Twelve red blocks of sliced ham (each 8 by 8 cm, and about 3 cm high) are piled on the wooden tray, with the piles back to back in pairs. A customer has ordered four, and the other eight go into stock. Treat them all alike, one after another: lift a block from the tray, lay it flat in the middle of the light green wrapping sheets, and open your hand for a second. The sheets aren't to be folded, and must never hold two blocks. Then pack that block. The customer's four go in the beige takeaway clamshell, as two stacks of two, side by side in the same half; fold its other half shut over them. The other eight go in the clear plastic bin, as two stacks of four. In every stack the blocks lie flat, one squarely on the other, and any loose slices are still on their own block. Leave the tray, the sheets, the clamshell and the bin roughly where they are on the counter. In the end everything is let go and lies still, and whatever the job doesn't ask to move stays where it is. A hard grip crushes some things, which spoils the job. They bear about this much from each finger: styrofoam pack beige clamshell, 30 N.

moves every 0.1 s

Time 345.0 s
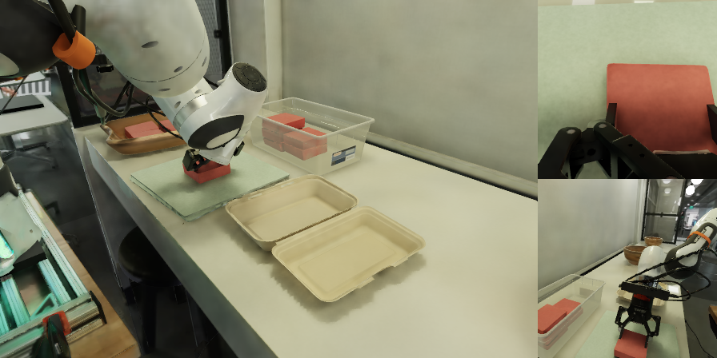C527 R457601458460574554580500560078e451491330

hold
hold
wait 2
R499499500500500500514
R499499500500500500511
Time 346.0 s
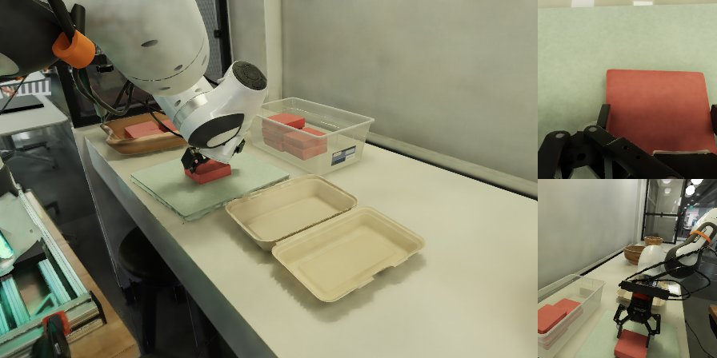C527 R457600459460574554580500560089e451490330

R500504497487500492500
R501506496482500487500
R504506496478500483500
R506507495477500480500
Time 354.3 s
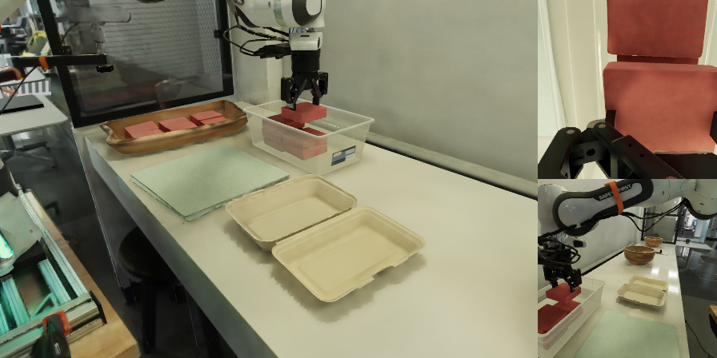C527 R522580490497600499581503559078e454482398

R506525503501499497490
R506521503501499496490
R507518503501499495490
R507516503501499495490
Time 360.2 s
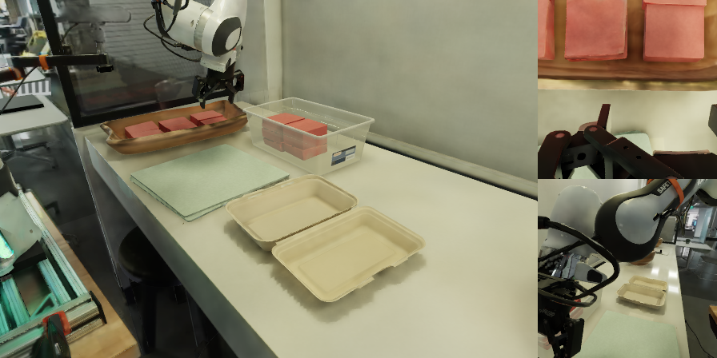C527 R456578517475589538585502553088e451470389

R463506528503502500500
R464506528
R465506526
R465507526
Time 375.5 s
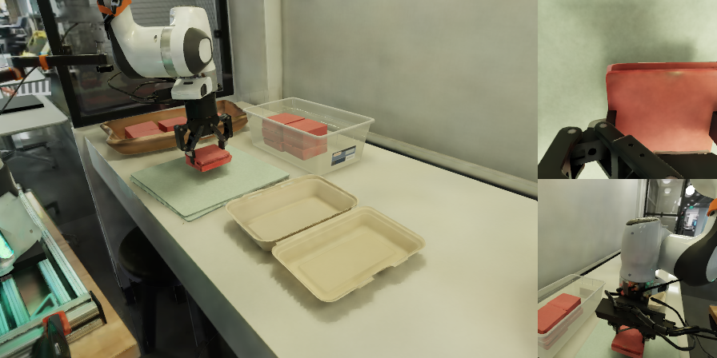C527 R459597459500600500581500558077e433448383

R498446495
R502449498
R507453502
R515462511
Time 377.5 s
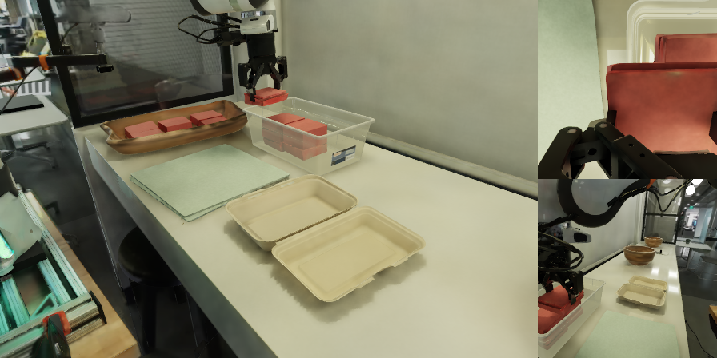C527 R497570498504600499581498558077e443463397

R526508527501498504490
R522509522502498504490
R520508519502498504490
R518508515501498504490
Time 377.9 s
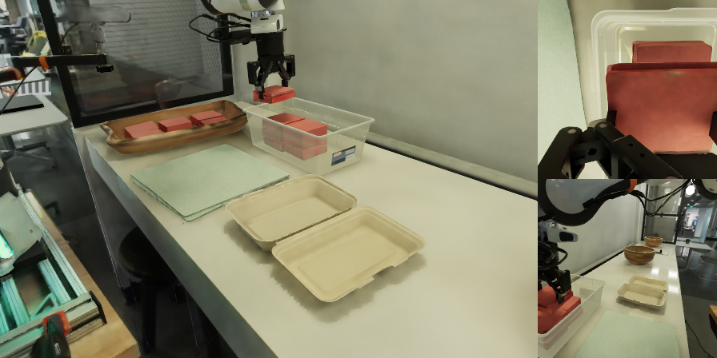C527 R502570504503600499581498558077e446469403

R515508512501498504490
R513508511501498504490
R512509509501498503490
R512509508501498503490
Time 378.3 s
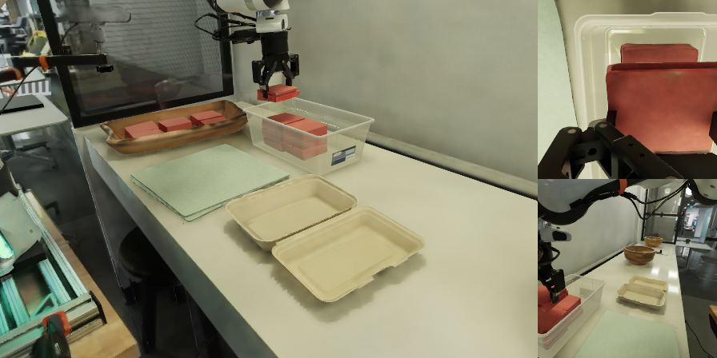C527 R505570507503600499581498558077e446473405

R512510508501498503490
R510509506501498503490
R508509504501498503490
R507509502501498503490
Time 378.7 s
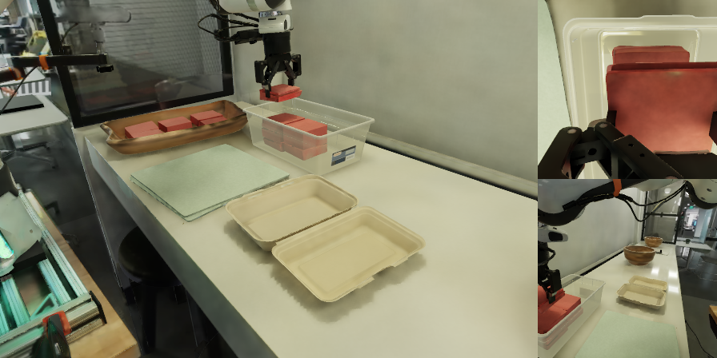C527 R507570509503600499582498558077e447475407

R506508500500498503490
R505508499500498503490
R504507500501498503490
R502505501501499503490
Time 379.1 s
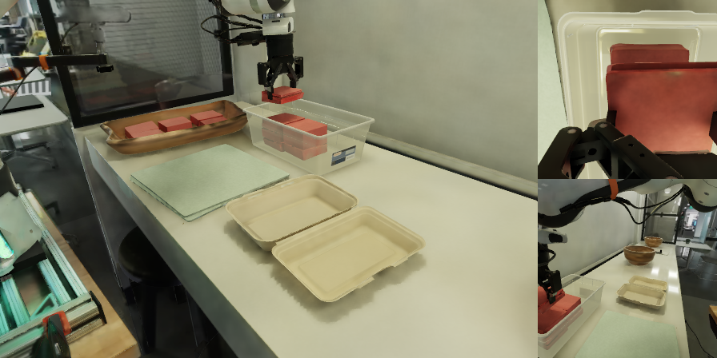C527 R508572508501600499581499559077e448477408

R500503501
R498500501
R497498502
R496497502
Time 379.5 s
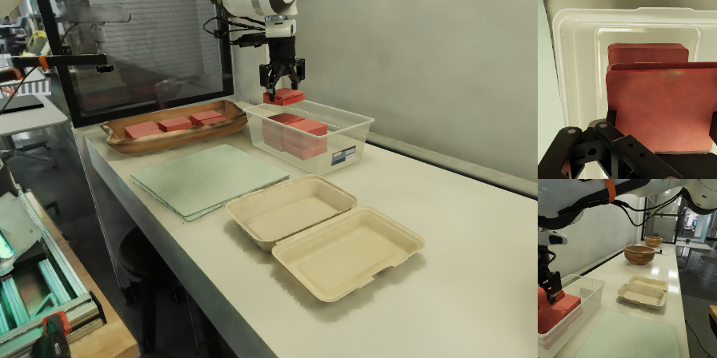C527 R509573509500600500580500559077e448479408

R496497501
R497498500
R498499499
R499499498
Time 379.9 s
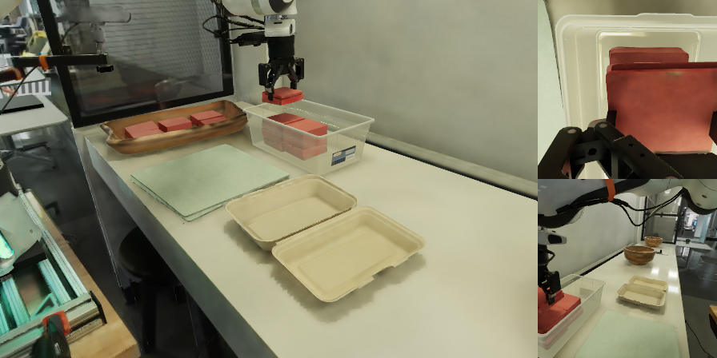C527 R508573509499600500581501559077e448479409

R499499498
R500499498
R500508499
R500515499
R500518500
R501521500
R502521500
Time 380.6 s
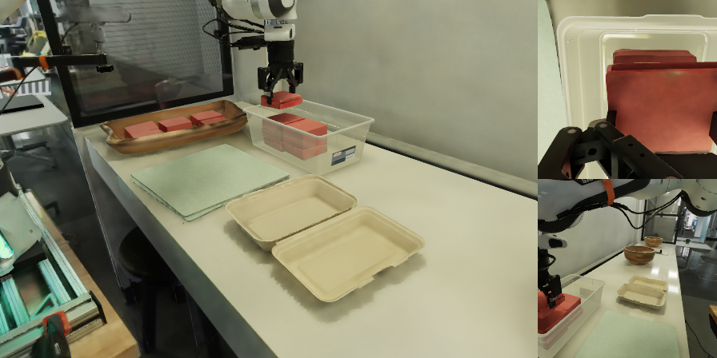C527 R507576509497600499581503559077e448480409

R504519501
R505517502501499497490
R506515503501499496490
R506515502501499496490
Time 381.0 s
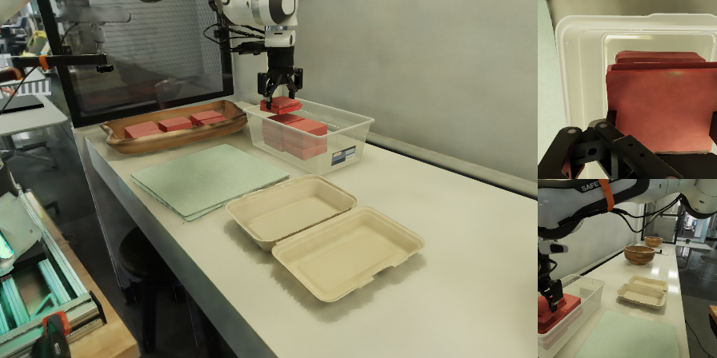C527 R506579508496600499581504559077e449482409

R505515501501499496490
R505515501501499496490
R505513501501499496490
R505511501501499495490
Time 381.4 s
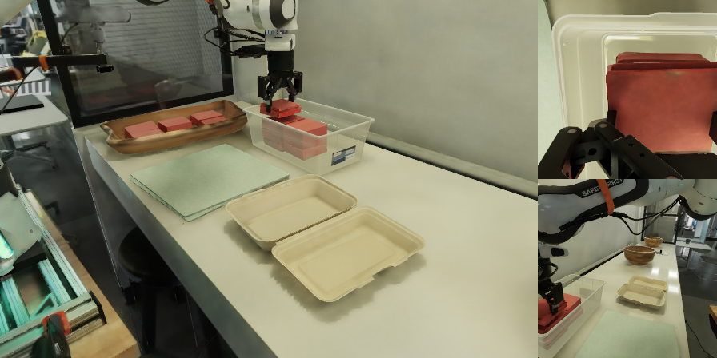C527 R506581508496600499581504559077e449483409

R506508502501499495490
R506507501501499495490
R506506501501500496490
R506506501500500496490
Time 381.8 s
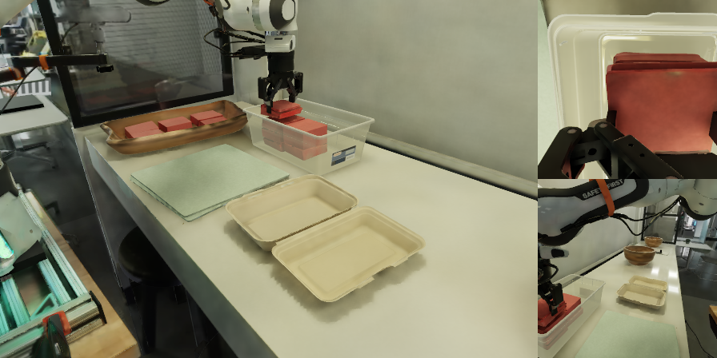C527 R507582508497600500580502560077e450483409

R504506500500500496490
R502504500
R500502501
hold
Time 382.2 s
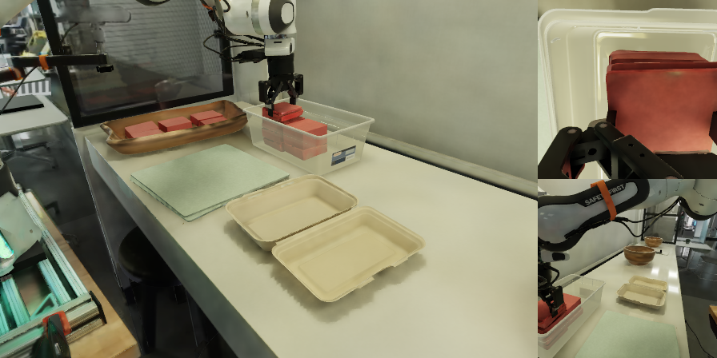C527 R507584509500600500580500560077e450483409

hold
R500498500
R501498499
R501498499
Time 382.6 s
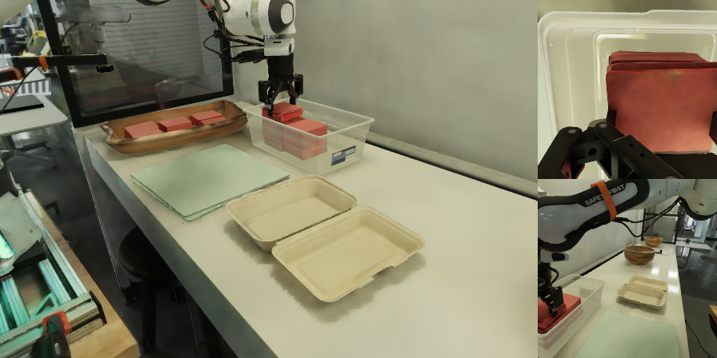C527 R507584509500600500580500559077e450483409

R501498499
R501498499
R501498499
hold
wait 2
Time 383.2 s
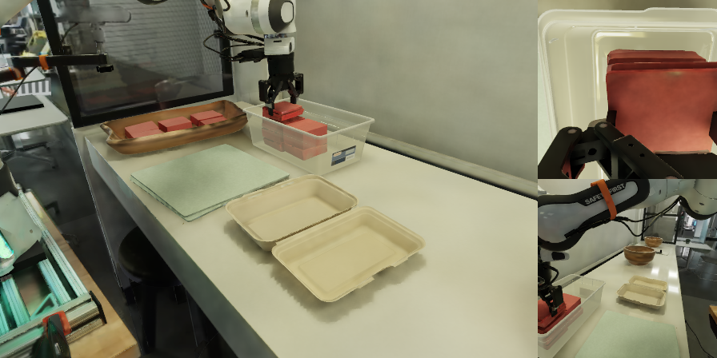C527 R508583509500600500580500559077e449483409

R499500500500500501514
R499500500500500501512
R499500500500500501512
R499500500500500501505
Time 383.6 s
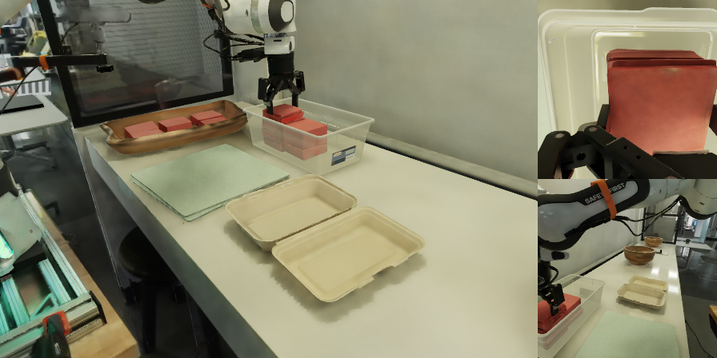C527 R508583509501600500580499559089e449482409

R498501499
R498502499
R496492498
R495482498
R492468500
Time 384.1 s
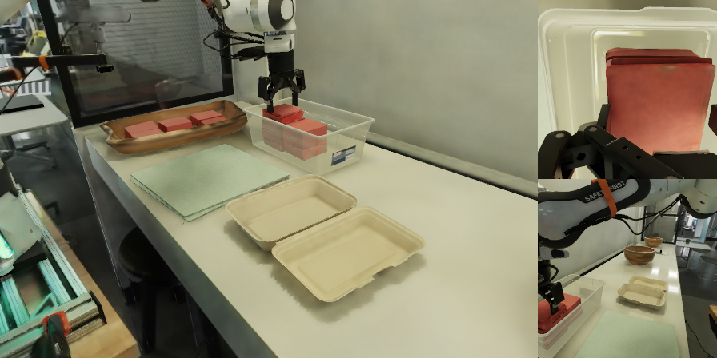C527 R508581509501600500580499559089e449481409

R489458503501500503500
R478459507504500505500
R469465510506501506500
R460481511508501508500
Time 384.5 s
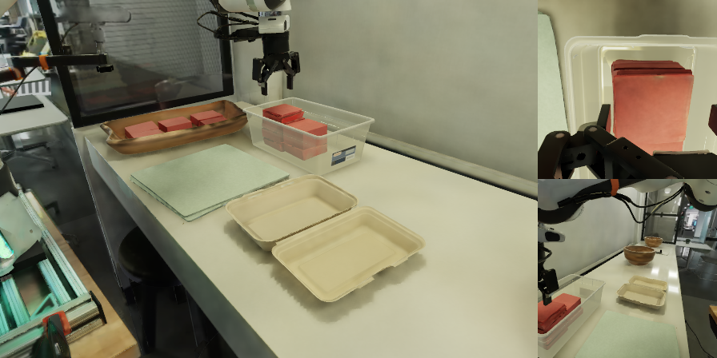C527 R503569513499600504581499559089e447476408

R454494512509501509500
R453505514511502509500
R453510515513502509500
R453511516514503509500
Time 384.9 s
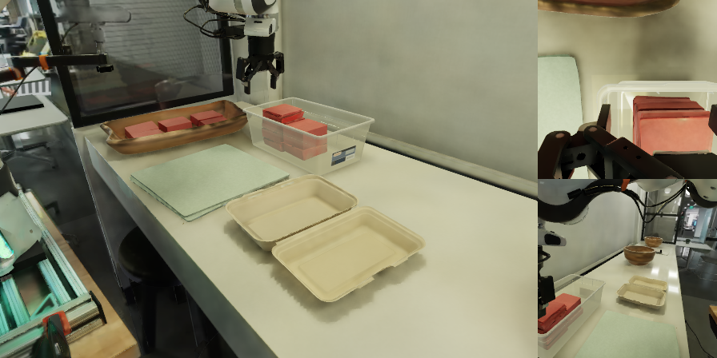C527 R492570517492599511581500559089e447474405

R453510516514503510500
R454507516514503510500
R454506518515503510500
R453506520515503510500
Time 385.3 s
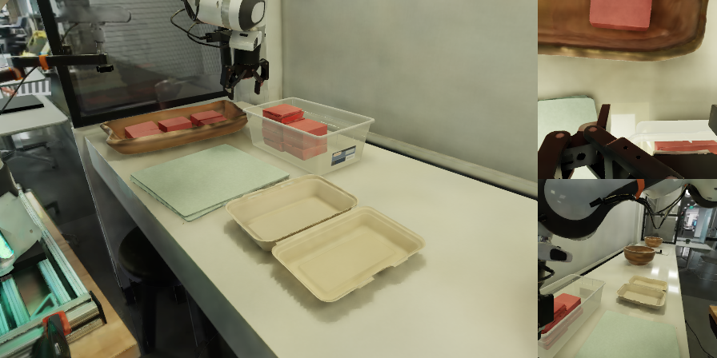C527 R477574523484596524582500557089e449473401

R454506521515503510500
R454507523516503511500
R454506524516504511500
R455505525516504511500
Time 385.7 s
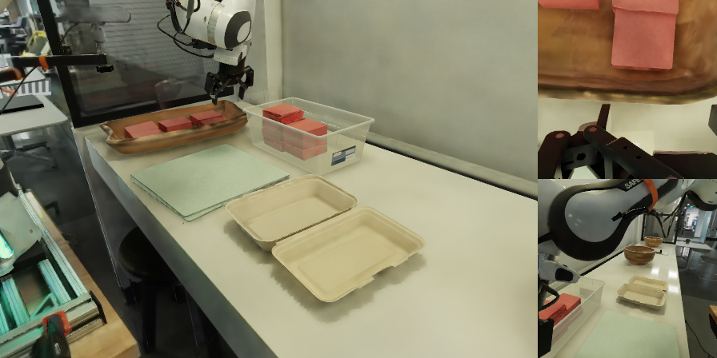C527 R464579528477591535583499556089e451475399

R455504525516504511500
R455502526516504511500
R457501526516504511500
R457501526514503510500
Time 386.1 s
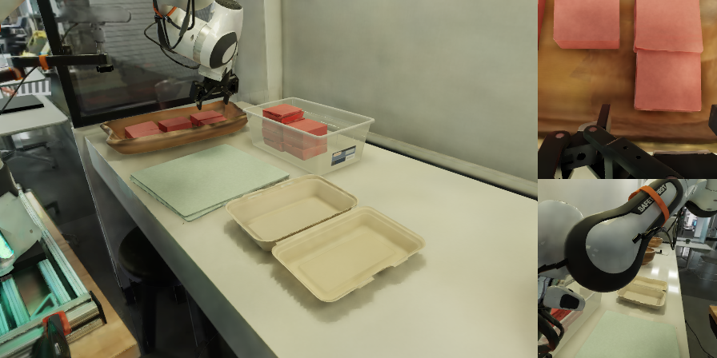C527 R450583533471584545584500555089e453479399

R458501526513503509500
R458500527511503508500
R458501529508503505500
R457501530506503504500
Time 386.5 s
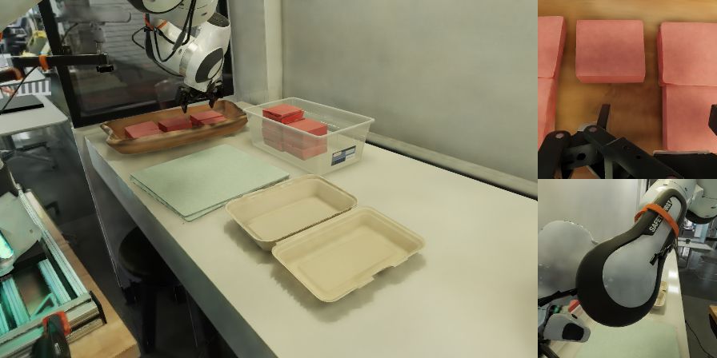C527 R437586539466579551584501554089e453484402

R460503530505503502500
R462505529504502501500
R466507526504502500500
R472507524503502500500
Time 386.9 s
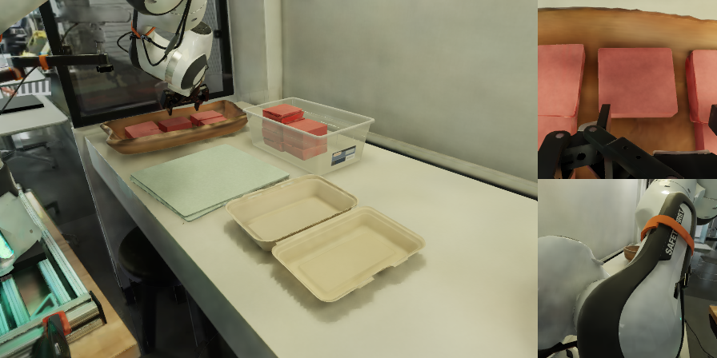C527 R424589544465578552584502554089e450485410

R479505522503503500500
R489501519503503500500
R494501518504503500500
R497502517504502500500
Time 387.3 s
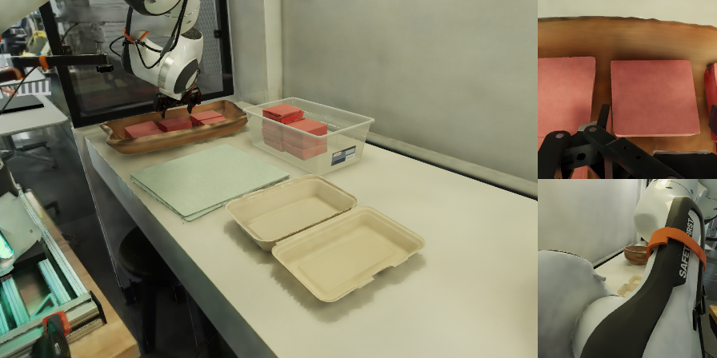C527 R418591546465578552584502554089e447485415

R497503516503502500500
R496503517503502500500
R495502517504502500500
R496503517504502500500
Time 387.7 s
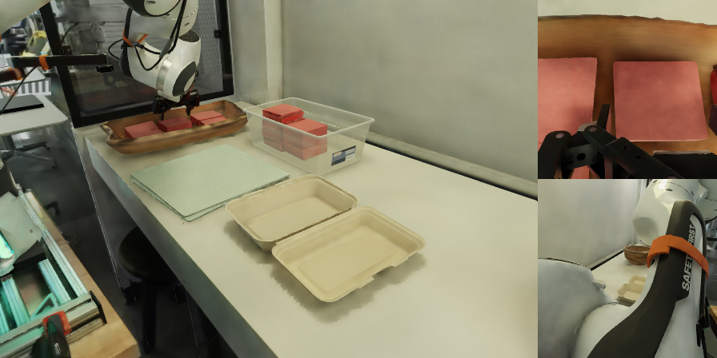C527 R416594547466579551584501554089e446486416

R498504515504502501500
R499505515504502501500
R501503514504503501500
R501501514504502500500
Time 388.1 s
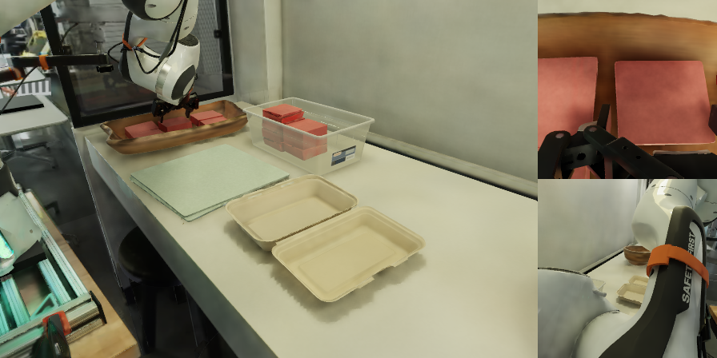C527 R415596548466578552584502554089e446487418

R501498514504502500500
R501497514504502500500
R501496514504502500500
R501496513503502500500
